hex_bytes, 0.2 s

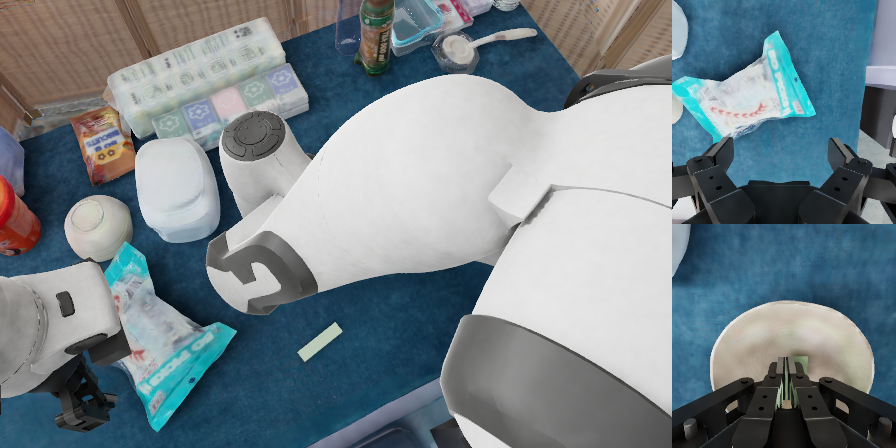R -85 796 293, 1 100 0, 92 0 40, 2. L -268 594 77, -1 100 2, 44 2 -90, 82. Camera 836, 0 92 38, 100 0 0

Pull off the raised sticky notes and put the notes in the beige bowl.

7FF8058087F27F9803FA380080080080580880C084
